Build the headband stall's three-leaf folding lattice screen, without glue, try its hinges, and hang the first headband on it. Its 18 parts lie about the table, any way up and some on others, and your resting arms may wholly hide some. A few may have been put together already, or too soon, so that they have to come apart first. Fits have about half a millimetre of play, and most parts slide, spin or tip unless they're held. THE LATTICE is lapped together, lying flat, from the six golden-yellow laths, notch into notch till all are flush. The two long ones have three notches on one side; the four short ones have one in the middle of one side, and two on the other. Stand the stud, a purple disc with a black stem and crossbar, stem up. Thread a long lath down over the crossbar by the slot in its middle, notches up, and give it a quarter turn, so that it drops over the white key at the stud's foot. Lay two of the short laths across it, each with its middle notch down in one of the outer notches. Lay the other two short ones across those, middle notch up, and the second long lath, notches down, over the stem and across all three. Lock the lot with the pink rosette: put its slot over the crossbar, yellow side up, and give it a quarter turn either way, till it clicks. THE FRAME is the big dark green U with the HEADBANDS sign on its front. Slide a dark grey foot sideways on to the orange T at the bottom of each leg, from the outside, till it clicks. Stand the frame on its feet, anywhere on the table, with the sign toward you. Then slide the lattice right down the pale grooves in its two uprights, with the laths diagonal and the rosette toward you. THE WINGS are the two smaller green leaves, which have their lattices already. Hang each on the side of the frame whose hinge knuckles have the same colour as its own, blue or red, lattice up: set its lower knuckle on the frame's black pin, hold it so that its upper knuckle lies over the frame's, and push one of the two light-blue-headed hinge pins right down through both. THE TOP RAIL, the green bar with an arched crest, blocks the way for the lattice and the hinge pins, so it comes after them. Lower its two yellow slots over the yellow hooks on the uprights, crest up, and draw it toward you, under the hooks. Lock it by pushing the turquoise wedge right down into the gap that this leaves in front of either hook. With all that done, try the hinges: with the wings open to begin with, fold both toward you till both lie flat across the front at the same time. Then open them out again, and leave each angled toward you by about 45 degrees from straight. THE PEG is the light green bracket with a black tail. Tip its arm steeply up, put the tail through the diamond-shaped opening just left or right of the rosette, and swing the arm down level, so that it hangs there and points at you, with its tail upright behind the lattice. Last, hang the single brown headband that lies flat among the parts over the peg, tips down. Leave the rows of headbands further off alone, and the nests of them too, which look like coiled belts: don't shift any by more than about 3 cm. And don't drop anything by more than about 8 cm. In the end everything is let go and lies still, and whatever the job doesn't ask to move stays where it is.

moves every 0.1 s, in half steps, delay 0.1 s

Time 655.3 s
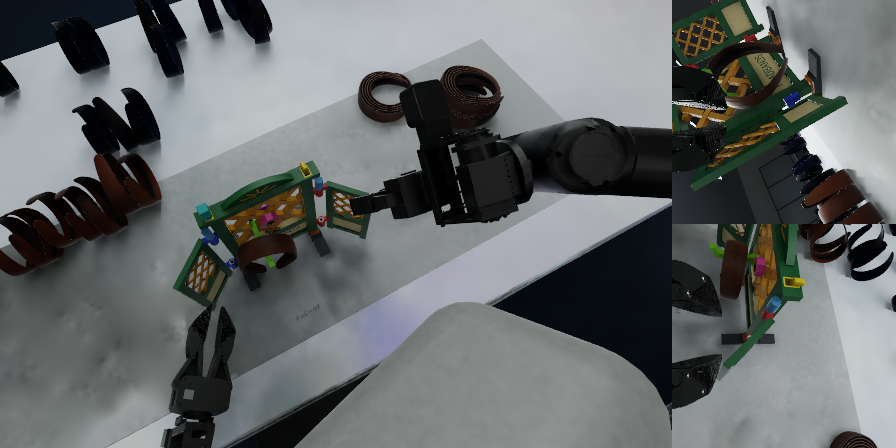C568 R511655323456585530585528544039e624595295 L446679283500520598414451510016e455637139

hold
hold
hold
hold
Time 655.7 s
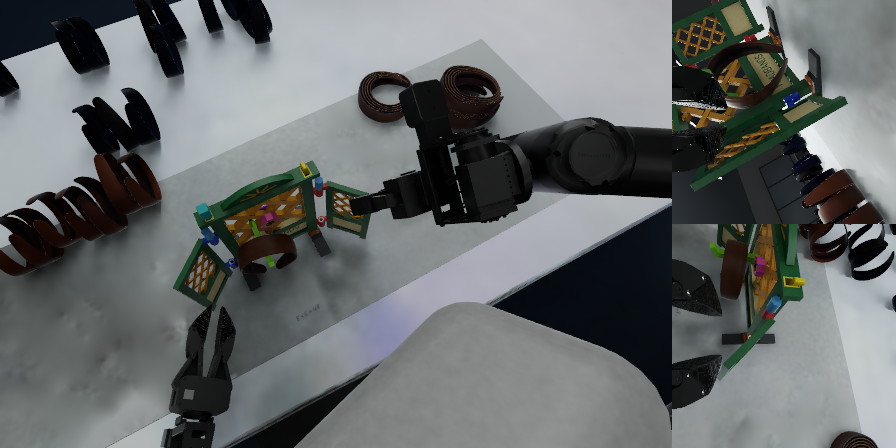C568 R511655323457585530585528544040e624595295 L446679283500520598414451510016e455637139

hold
hold
hold
hold
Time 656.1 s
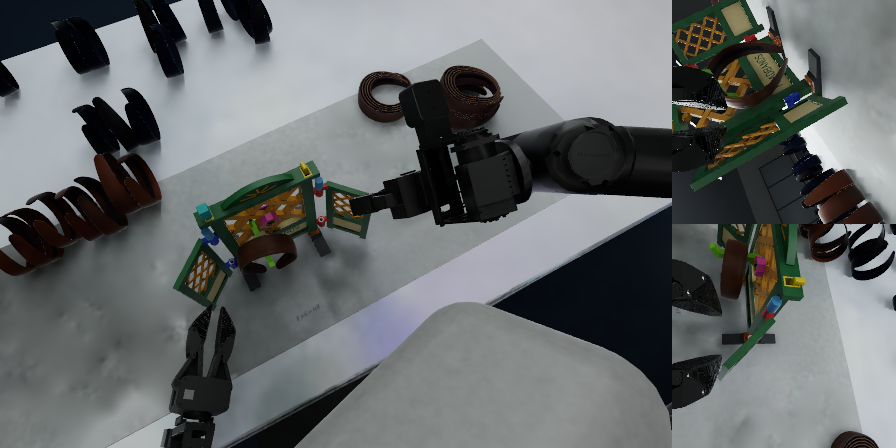C568 R511655323457585530585528544040e624595295 L446679283500520598414451510016e455637139

hold
hold
hold
hold
